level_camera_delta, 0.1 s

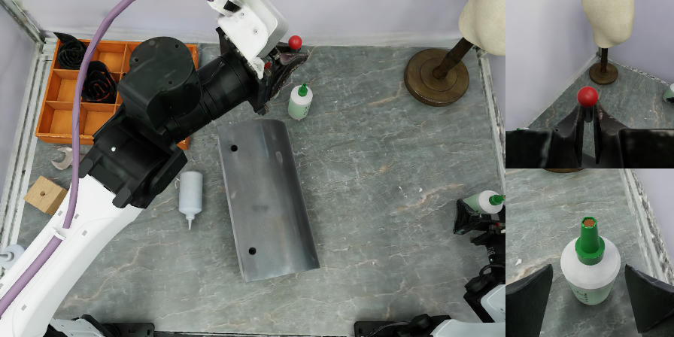R 498 809 160, 7 18 98, 100 1 -8, 78. L 54 424 284, 81 1 59, 58 3 -81, 9. Camera 866, 0 96 29, 100 0 0

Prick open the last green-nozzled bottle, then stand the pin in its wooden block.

R503498509502502500501 L500500500500500500491
